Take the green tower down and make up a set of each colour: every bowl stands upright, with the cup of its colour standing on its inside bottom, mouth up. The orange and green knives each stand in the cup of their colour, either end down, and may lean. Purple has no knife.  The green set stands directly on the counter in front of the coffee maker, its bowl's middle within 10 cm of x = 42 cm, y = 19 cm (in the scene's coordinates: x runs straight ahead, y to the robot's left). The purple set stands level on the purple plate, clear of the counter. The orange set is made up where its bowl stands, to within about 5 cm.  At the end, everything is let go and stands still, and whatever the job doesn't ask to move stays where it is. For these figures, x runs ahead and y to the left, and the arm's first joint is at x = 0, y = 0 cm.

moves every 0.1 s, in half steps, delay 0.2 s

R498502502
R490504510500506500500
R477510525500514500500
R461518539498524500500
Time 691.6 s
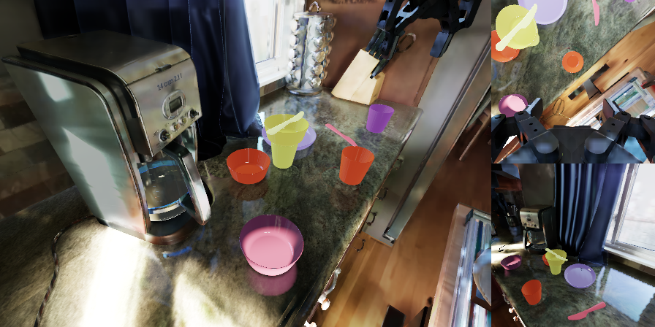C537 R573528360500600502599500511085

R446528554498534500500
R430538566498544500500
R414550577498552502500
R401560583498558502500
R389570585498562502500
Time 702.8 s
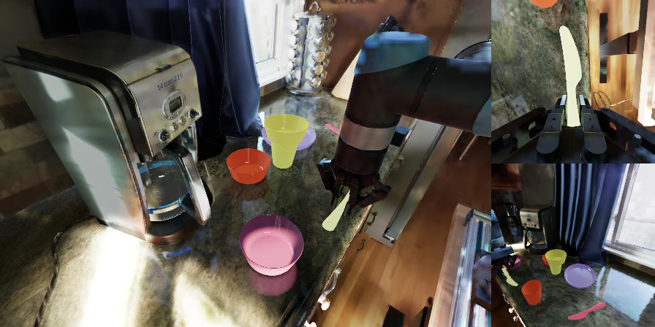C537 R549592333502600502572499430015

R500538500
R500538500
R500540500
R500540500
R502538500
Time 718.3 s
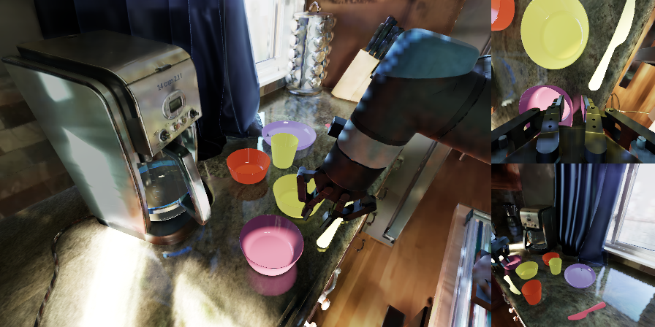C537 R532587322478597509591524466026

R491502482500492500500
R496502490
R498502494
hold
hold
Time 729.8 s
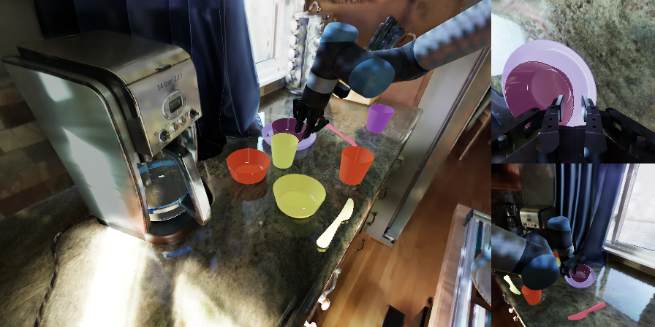C537 R545595416487598518553522418026

R506456494502500500540
R506456494502500500540
R504464496502500500540
R502472498502500500540
R502480500502500500540
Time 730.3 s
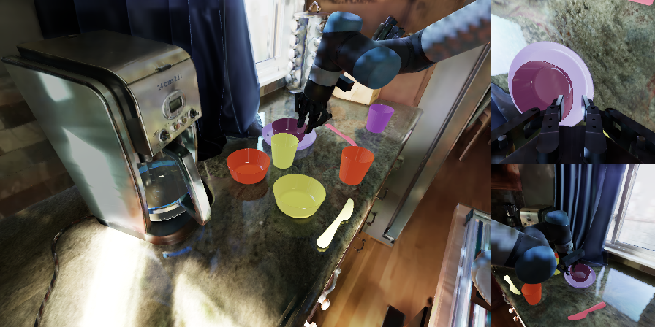C537 R546590415487598518553522418026

R500486502502500500536
R500490502502500500521
R500496502500500500519
R500498500500500500514
R500502500
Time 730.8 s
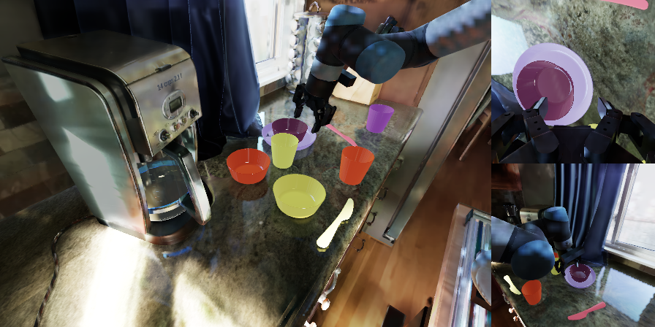C537 R546587414487597519553523418076

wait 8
R473496473496500498500
R419480410488500494500
R373462344482498489500
R365454324482498485500
R392458355486498488500
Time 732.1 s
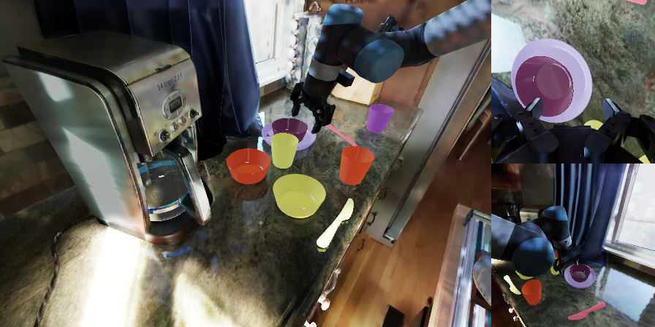C537 R545587413487598518553522418085

R429468400492500490500
R462478443496500494500
R481484471
R490488486
R494488492
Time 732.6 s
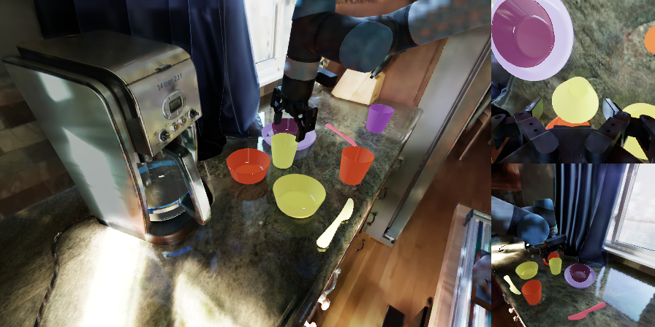C537 R529582392493599510554512417085

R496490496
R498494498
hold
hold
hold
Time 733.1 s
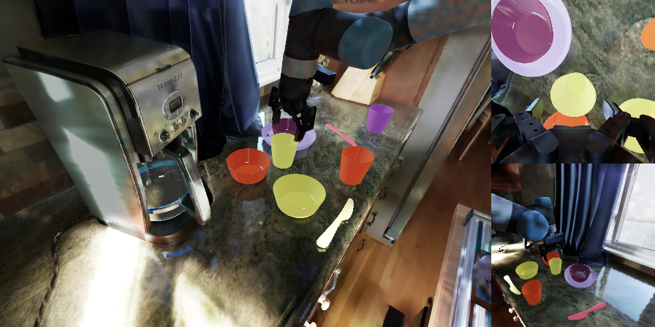C537 R527581391494599509554511417085

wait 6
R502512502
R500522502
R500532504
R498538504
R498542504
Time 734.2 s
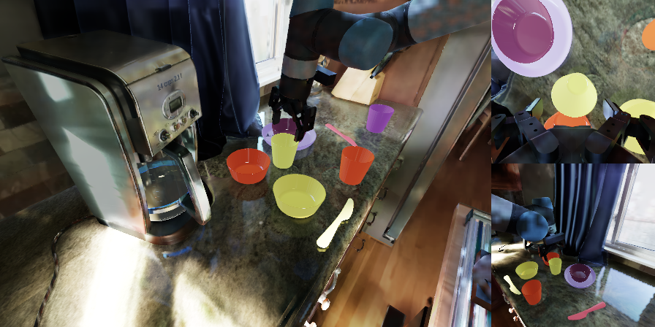C537 R528581391494599510554512417085

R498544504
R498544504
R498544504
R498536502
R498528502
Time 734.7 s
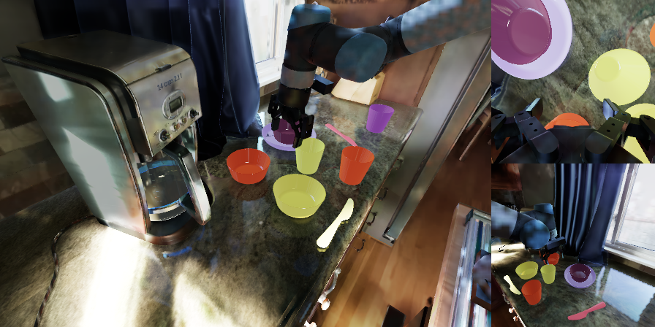C537 R527587392494599510554512417085

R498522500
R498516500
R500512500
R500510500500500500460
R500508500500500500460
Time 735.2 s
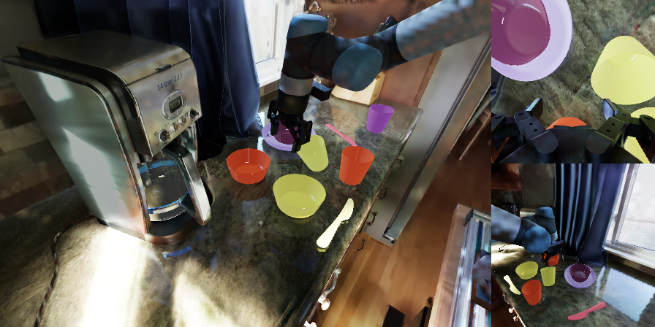C537 R527591392494599510554512417085

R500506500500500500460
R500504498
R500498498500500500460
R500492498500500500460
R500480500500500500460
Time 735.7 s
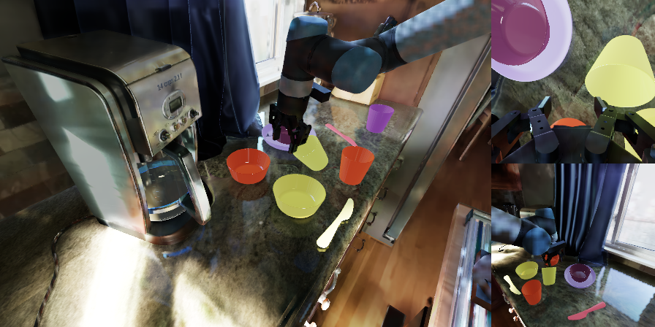C537 R527592392494599510554512417054

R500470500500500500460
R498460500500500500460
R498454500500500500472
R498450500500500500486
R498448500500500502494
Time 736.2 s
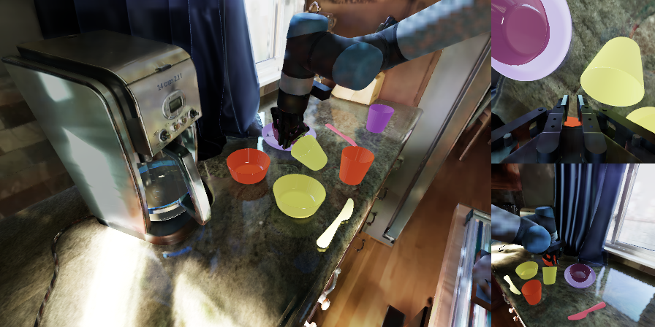C537 R527590392494599510554511417010

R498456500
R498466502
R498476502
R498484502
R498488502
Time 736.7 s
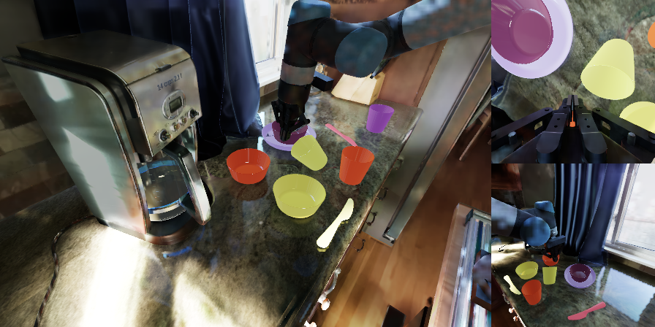C537 R527584392494599509554511417001

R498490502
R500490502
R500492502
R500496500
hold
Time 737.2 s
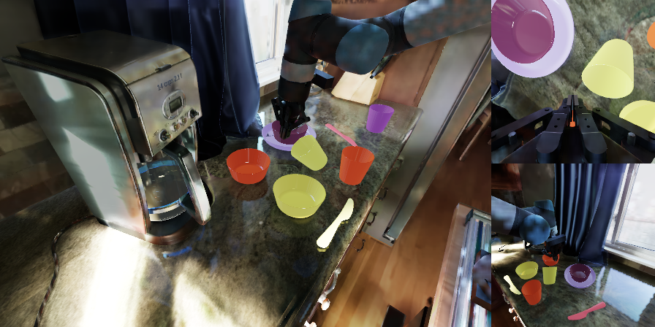C537 R527583392493599509554512417001

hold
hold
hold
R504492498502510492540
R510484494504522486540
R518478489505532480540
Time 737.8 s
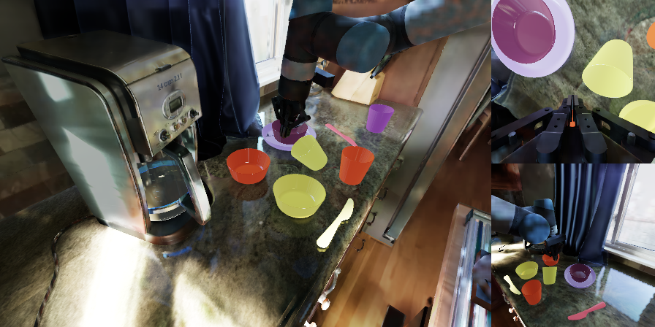C537 R527582392493599510554512417001

R523476483505538476540
R525480481505536476540
R525484479505532478540
R521488481505528482540
R519490483506524484540
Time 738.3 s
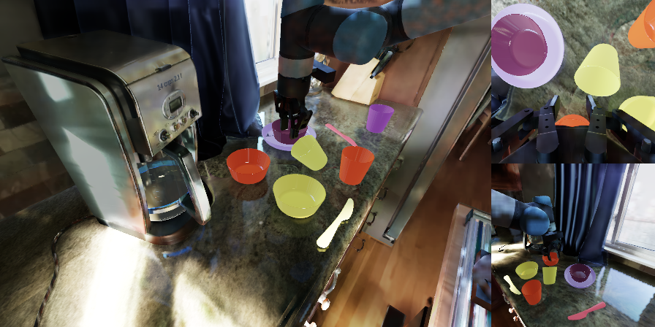C537 R530580391504599512542509410040

R514494486504518488539
R514496488504516490527
R512498488502514492513
R512498488502514492500
R512498490502514492500
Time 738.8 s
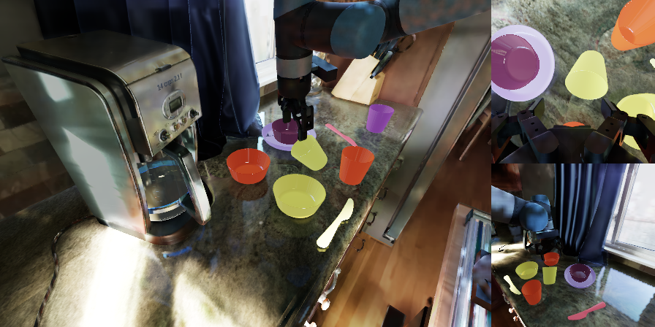C537 R533578389514598513531508405082

R510498490502512492500
R510500490502512492500
R508500492502510492500
R506500492502508494500
R506502494502508494500
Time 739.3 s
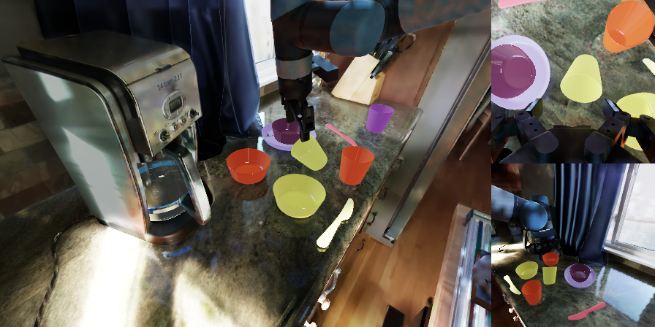C537 R535578387518598513525508404085

R504504494502508494500
R504506494502508494500
R504506494500508494500
R506506494500508494500
R506506492500508494500
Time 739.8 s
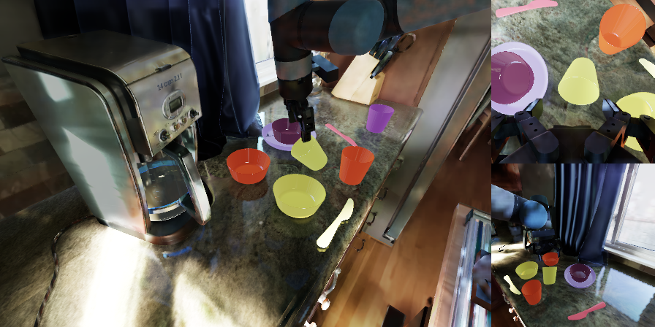C537 R536578387522597513520508402085

R506506492500508494500
R506506492502508494500
R504506494502508494500
R504506494502508494500
R504506494500506494500
